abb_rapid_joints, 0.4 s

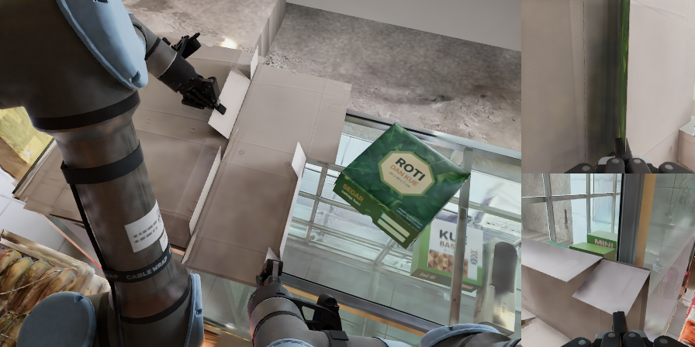R joints 15 -79 -152 -27 55 183, 201 64 82, 51 30 -80, -83 -5 -55, 1. L joints -59 -119 -103 -73 51 36, 587 305 44, 4 -71 -70, 4 -70 71, 2. Camera 5 -2 811, 49 17 -86, 32 -95 0
T_ROB_R: MoveAbsJ [14.8,-79.2,-151.9,-27.5,55.1,182.6], vmax, fine, tool0;
T_ROB_R: g_MoveTo 0.8;
T_ROB_L: MoveAbsJ [-59.2,-119.1,-102.6,-73.0,51.2,36.0], vmax, fine, tool0;
T_ROB_L: g_MoveTo 1.6;

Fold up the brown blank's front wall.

T_ROB_R: MoveAbsJ [16.7,-82.4,-152.2,-25.1,54.8,184.9], vmax, fine, tool0;
T_ROB_R: g_MoveTo 0.0;
T_ROB_L: g_MoveTo 0.0;
